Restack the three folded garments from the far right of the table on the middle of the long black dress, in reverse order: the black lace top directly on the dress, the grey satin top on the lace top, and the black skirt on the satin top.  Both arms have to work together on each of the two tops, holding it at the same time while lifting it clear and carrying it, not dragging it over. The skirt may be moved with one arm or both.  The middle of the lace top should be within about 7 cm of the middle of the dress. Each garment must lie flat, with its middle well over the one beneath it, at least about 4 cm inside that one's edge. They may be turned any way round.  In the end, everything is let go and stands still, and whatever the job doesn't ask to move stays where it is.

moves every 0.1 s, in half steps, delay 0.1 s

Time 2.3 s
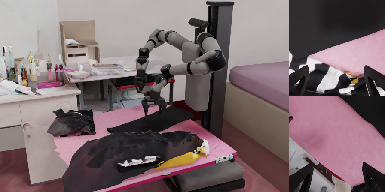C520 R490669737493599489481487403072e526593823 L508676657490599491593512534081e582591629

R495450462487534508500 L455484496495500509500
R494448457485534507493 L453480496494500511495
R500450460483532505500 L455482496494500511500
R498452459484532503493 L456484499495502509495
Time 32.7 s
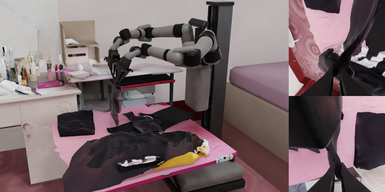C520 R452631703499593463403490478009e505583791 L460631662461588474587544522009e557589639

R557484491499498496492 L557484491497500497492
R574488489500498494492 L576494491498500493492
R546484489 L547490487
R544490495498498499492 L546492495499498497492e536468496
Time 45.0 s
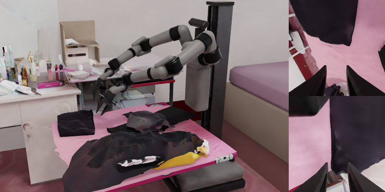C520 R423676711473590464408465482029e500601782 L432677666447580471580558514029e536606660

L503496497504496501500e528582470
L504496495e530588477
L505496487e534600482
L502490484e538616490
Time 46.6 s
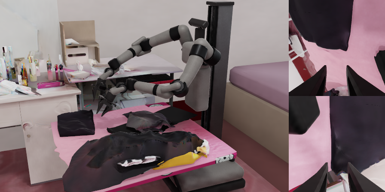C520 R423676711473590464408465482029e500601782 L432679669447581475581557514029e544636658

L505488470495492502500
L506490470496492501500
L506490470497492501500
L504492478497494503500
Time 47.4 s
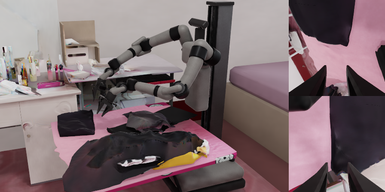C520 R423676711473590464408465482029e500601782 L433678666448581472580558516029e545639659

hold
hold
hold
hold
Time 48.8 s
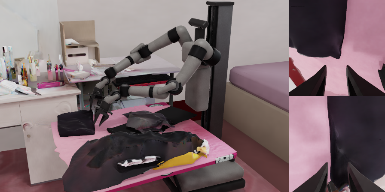C520 R418692711476591465406469483029e499611773 L428693664458587473586547518029e537637668

R496530488 L480520508500504500500
R500528489 L486518510
R502522490 L485508512
R502514490 L485502512
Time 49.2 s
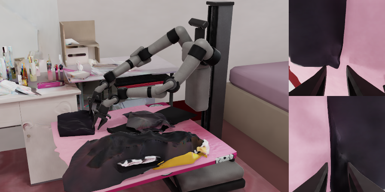C520 R416698711476591465406469483029e499615768 L426699664459587473587546518029e534636673

R502510490 L488502510
R501510492 L488500509
R501512492 L488500509
R503512492 L488500509
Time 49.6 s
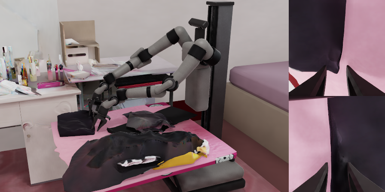C520 R416700710476591465407469483029e499616766 L426701664459587473587546518029e533635675

R503510492 L490500509
R503506492 L490498509
R505508493499498497471 L492500510500502500471
R506510494499498497471 L495502509500502500471
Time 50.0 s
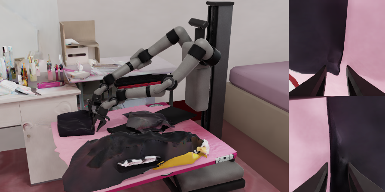C520 R415701710476590465407468483022e499617765 L424701664458587473586547518023e532634676

R508512495501498496485 L498504510501502498484
R506508496501498498492 L498502510500504500492
R506506496501498498492e501508503 L498502510500504500492
R508506496499498497492 L498502510500504500492
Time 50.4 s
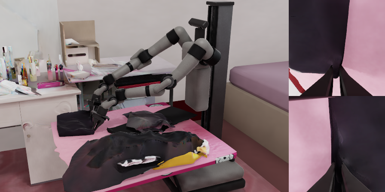C520 R415702710477591465407469482009e499617764 L424701663458587472586547518009e531633677

R508508496 L498504510
R508508496 L498502510
R506506496 L499502508
R506506496 L499500508
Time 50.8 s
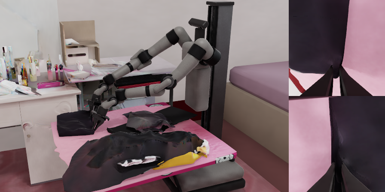C520 R415702710477591465407469482009e499618765 L424701663458586472586548517009e531633677

R506506496 L499502508
R506506496 L500504506
R506506496 L499502508
R506506496 L499502508
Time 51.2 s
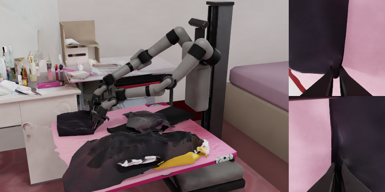C520 R415702710477591465407469482009e499618765 L424701663457586472586548516009e531633677

R506506496 L500502506
R506506496 L500500506
R506506496 L500500506
R506506496 L501502504
R506506496 L501504504
R506506496 L500500506
R506504496 L500500506
R506506496 L501500504
R506504496 L502502505
R508488496 L502486505
R508472496 L502470505
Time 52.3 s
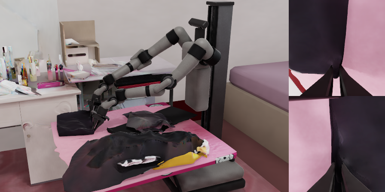C520 R415702710477591465406469483009e499618765 L424701664458586473586548516009e531633676

R504444495 L504448501
R505422487499498504492 L505430493
R504398482496496505492 L505410487498496506492
R504388482495496507492 L505400485498496506492
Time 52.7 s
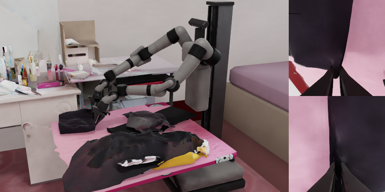C520 R418695712478592467406471483009e499613772 L426692666459587474587546516009e534634671

R505384485495496507492 L504390489497496508492
R507382486496496505492 L508386490497496508492
R518384485 L514386490
R523382483e509450533 L520384486499496502492
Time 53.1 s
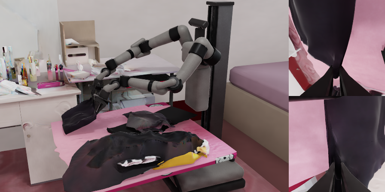C520 R419675712477591465406469483009e499602780 L428674666458587473587547516009e538631663

R532378477498496499492e511450529 L528380482500496500492
R535380479 L532372482
R536374477499496497492 L533370480499496502492
R539374476 L533372480500496500492e513406453
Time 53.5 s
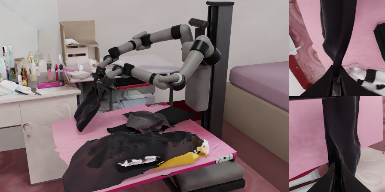C520 R425655710479592466406471483009e501593785 L435655664461588474588544517009e540623654

R551390476499496496492 L542382479500494500492e520400452
R566404471498494493492 L552388474497494501492
R572434471499492491492 L563424474498494499492
R576458472501494492492 L568456478501494496492e545440457
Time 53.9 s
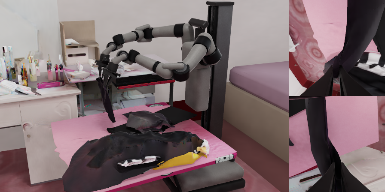C520 R434637708483592466405476482009e504583787 L444636662464590474590541518009e544609646

R573476475501494492492 L564474481502494494492e543438462
R575480474501492492492e507492511 L561470477501494498492
R575482476500494494492 L563466478500494500492
R579486475499494491492 L573482482502494494492
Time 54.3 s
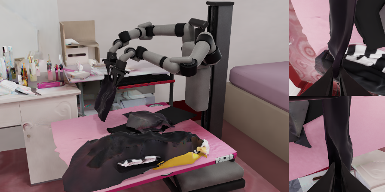C520 R448635705489594468404483480009e506579789 L458634659471593476592534520009e553601639

R555492482498496493492 L547482487
R555490482499494496492 L545480487500496500492
R566490481500496494492 L560484488501496496492e548444483
R580492480501494492492 L574486484500494494492e559436483
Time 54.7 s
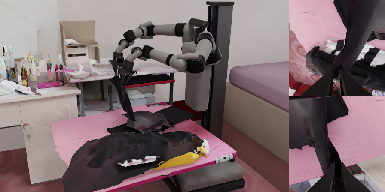C520 R459635703496595469403489480009e507579791 L470635658478595477594527521009e561596635

R554488481499494496492 L541476485499494502492
R553494489499494496492 L539480493499496504492
R568502495500496494492 L556494499501496498492e544460495
R583508494502496490492 L571500498502496494492e552452497
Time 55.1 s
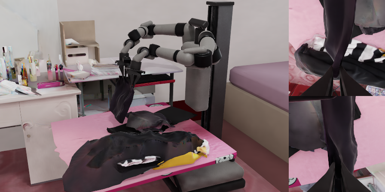C520 R470636702501595470402494479009e508578792 L482636657484596478595521522009e569588632

R581514499500496489492 L563496502501496498492
R578518503500494489492 L557496506498496499492
R576520508502496490492 L564512512499498496492
R574524508501496492492 L563516514501498496492e538466505
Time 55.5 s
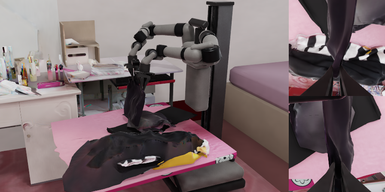C520 R484640704508596472402502479009e508580794 L496640658491597479596514523009e578583632

R574526508499496491492e498524516 L559518513501496498492e537464509
R573532509499496491492 L557514514500496500492
R568534507498496493492 L548514513499498504492
R564534506499496496492 L551526512499498502492
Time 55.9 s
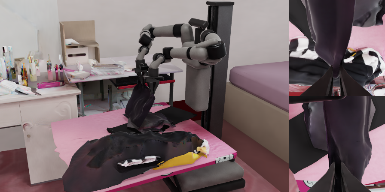C520 R497647707514595473403508478009e508584797 L509647661496598481597509524009e584579632

R564540506499496496492 L553534513500498500492e525484507
R564546506498496495492e504508506 L545538512e518486509
R562550505498496495492e507502505 L536532507496498505492
R553546506 L525526503495500509492
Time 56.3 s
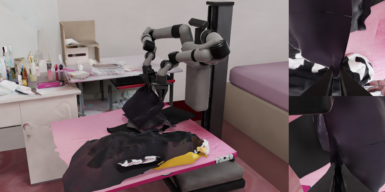C520 R508657709516595474403511478009e508589799 L521658665501599483597503524009e588579633

R544546501 L526538503497498508492
R542554500 L528550504
R540556502 L528550504
R532556499e496518492 L522552504e485516499
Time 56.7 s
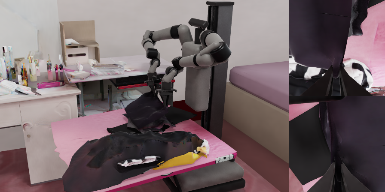C520 R516668712517595474403512478009e508594799 L527668666499598482597506524009e588582632

R525554494e496514488 L516552504e479518499
R520546490 L508544501
R507524488 L495522496496498505492
R509520488 L499522496
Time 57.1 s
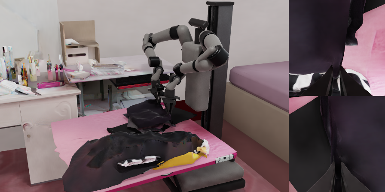C520 R521680713517595475403512478009e507598798 L532679667499598482597506524009e585587632

R508520490 L497522497
R507520488 L498522495
R507516488e496500488 L499516496e486500503
R505512487e496494488 L496512494e485494505
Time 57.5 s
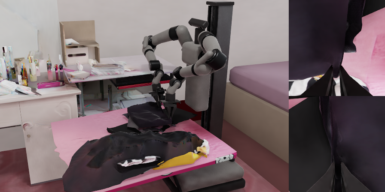C520 R522686713518595475403512478009e507601798 L533685668500598482597505525009e583590631

R502504488 L491504495
R500500487 L485498495495500507492
R502502488 L489500494498500506492
R502502488 L493502495
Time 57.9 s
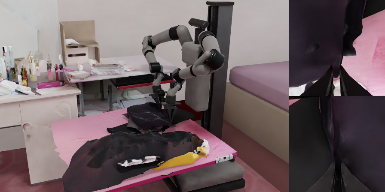C520 R522688713517595475403512478009e507602797 L533688667499598482597505525009e581591632

R502502488 L493504495
R502502488 L493504495e488494504
R502500488 L493502495e487488506
R502498488 L492496499
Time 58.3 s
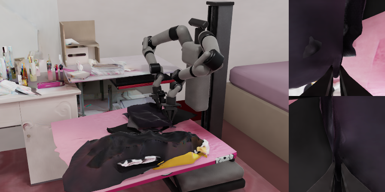C520 R523690713518595475403512478009e507602796 L534690667499598482597506525009e580591632

R502496488 L491494497
R502496488e498492493 L491494497
R500496487e498492493 L492492497
R500494487 L491492497
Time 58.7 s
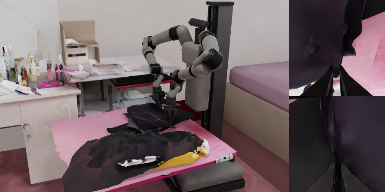C520 R523690713517595474403511477009e507602796 L534690667499598482597505525009e579590632

R500494487 L491492497
R500494487 L492494497
R500494487 L494494498
R502494488 L494494498
R502494488 L494494498
R500494487 L494494498
R500494487 L494494498
R502494488 L494496498
R502494488 L496498499
R502494488
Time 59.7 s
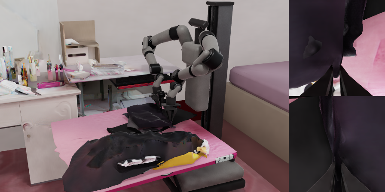C520 R522690713517595475403511477009e506602796 L533690667498598482597506525009e579590632

R502494488
R502492488496498499522 L498498499500500500522
R502490488496498501522 L498496499500500500522
R500472487496498501518 L498476499500500500518
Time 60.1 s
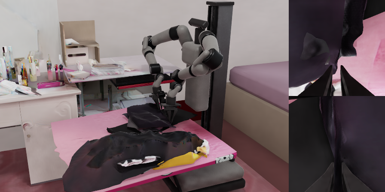C520 R523690713518595474403512477019e506601796 L533689668498598482597506525019e580589632

R495454496 L498458493
R482430502501500503500 L491436478
R462420510 L487428459e541418521
R446420519507500505500 L481426442496496501500e554416526
